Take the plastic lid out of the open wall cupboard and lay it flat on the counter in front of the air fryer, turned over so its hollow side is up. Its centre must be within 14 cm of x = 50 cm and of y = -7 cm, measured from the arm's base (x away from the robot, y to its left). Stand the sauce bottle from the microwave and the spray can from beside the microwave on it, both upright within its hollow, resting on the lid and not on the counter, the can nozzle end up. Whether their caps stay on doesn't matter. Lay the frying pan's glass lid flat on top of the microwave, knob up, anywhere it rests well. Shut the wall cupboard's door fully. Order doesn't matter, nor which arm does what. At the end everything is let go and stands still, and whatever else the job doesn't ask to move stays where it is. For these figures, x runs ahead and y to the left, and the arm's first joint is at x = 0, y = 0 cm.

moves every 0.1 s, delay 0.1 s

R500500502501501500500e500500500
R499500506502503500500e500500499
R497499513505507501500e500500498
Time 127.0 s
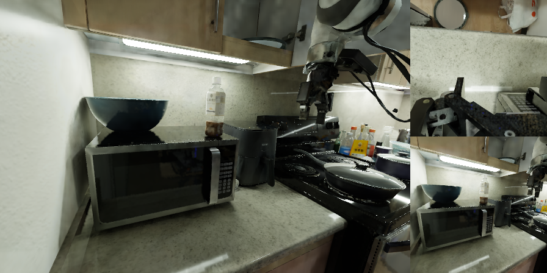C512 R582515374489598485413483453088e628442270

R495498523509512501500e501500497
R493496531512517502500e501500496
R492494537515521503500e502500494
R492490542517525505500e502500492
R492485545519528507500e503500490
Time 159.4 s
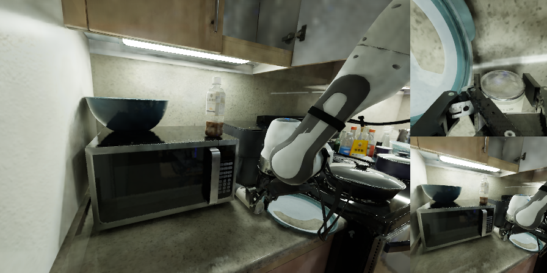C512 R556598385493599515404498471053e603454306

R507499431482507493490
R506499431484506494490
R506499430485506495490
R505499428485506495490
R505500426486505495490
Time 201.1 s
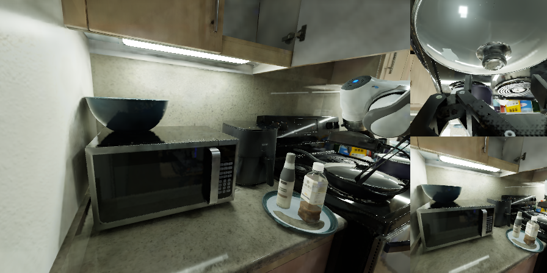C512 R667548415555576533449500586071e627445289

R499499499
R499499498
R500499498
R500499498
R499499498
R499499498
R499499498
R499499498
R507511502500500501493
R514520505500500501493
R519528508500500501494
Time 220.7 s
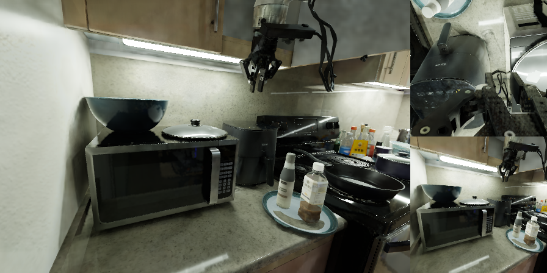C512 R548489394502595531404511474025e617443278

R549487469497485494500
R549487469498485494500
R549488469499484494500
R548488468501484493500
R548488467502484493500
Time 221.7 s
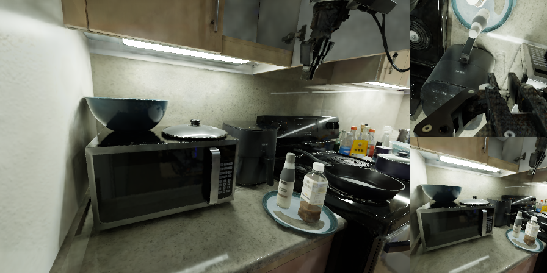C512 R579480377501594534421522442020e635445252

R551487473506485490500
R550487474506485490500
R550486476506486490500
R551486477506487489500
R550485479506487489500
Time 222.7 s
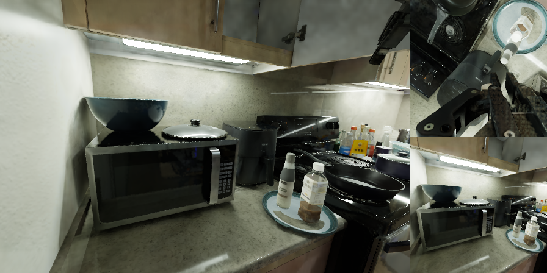C512 R613470365506586550447545428014e652459229

R550482488509491488500
R550482491510492488495
R550481493511492488495
R549480495511493487500
R549479497512493487500
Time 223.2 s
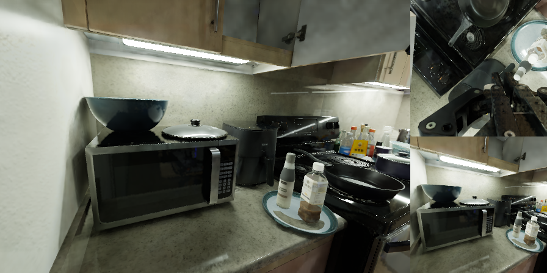C512 R631464361511580559460558429009e658468221

R549479498513493487500
R550479498513493488500
R551479497513494488493
R552478497513494488493
R552478497513495487494
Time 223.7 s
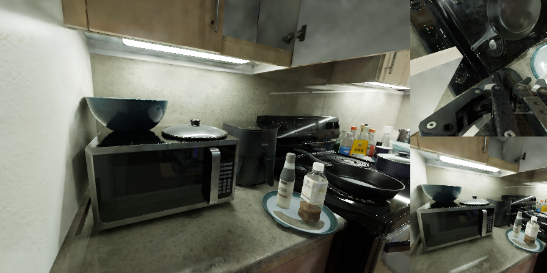C512 R648457360514569571473572435002e663477216

R548480508512495488500
R542482518510496489500
R535485524508497490500
R524488521505499492498
R515490523503500494498
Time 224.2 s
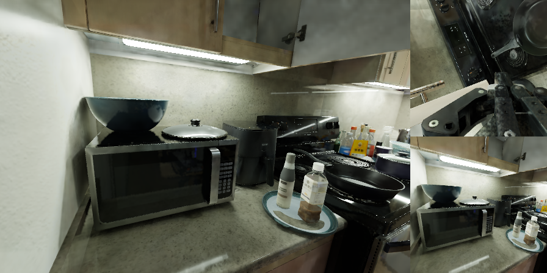C512 R662453364516559579483580443002e667482214

R508490524502500495498
R506491525501500495498
R507490524501501495498
R508489522501501496498
R509487520501501496498
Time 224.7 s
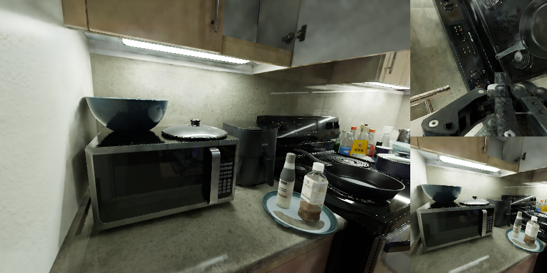C512 R662454370516559580485581443002e667479216

R509487518501502496498
R508487518501502496498
R508487518501502497498
R508487516501502497498
R508487513502502497498
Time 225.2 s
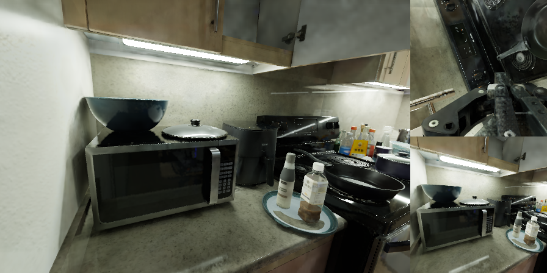C512 R662454373516559579486581443002e667477219

R507487510502501497498
R507488508502501497498
R507488508501502497498
R507488508501502497498
R506490507
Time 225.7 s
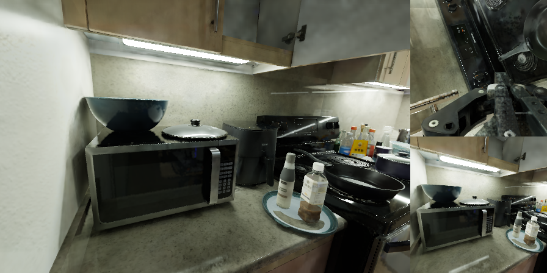C512 R663453374517558580487582444002e667476220

R504493506
R502497503
hold
hold
R500501498
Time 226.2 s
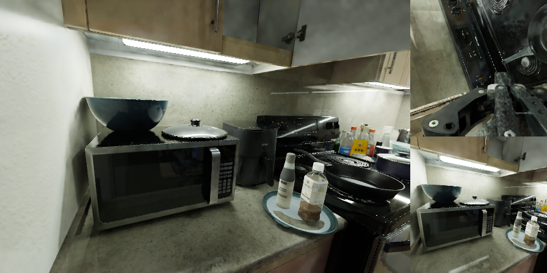C512 R664451376519557580488582444002e667474221

R500501498
R500501498
R500501498
R500501498
R500501498
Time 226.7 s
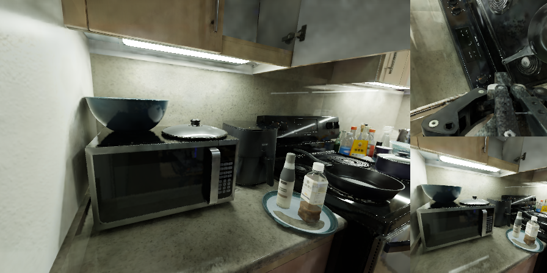C512 R664451376519557580487582444002e667474221

R500501498
R500501498
R485502495
R471502491
R458503489
R451504484
R446506482
R443506482
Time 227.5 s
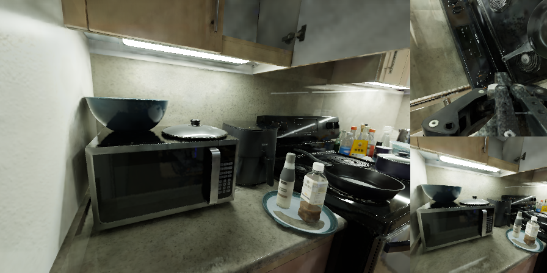C512 R656450373521557580487582445002e665474220

R440506485499497502498
R439506487499497502498
R439506490499497502498
R439506493499497501498
R439506496499497501498
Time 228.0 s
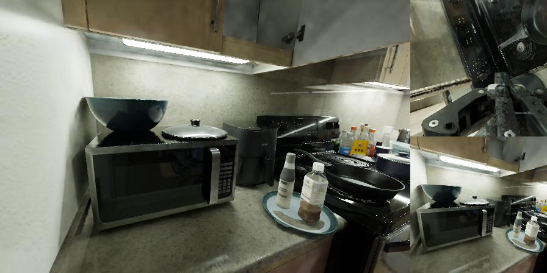C512 R636450365521556580487583446002e662474217

R440507498498498501498
R441507502498498501498
R441507504497499501498
R442507506497499501498
R442507509496499501498
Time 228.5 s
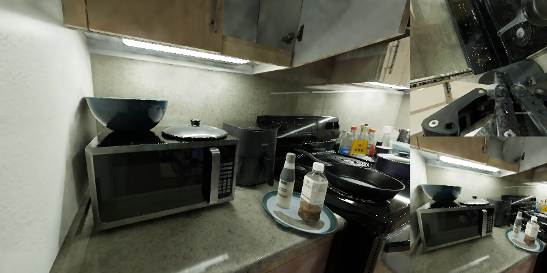C512 R617449362520554582488584448002e658471218

R443507511495499501498
R443507513495499502498
R444507516495500502498
R445507518495500501498
R446507519495500501498
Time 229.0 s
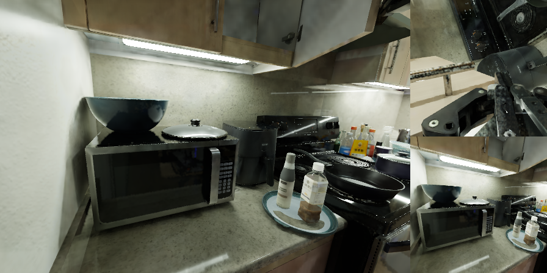C512 R597449362518553583488585448002e652464222

R446507522495500501498
R447507524495500501498
R448507525495500501498
R449507528495499501498
R450506530495499501498
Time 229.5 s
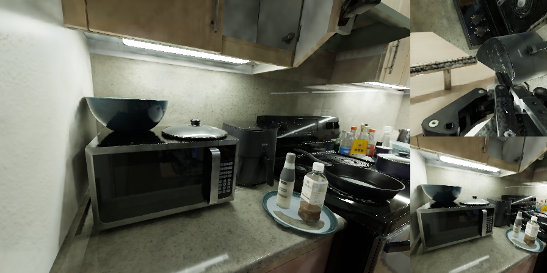C512 R579450367517554582489584447002e645456230

R449503530496497501498
R448500529497496501498
R448499530498495502498
R449499530499495502498
R450499533499495501498
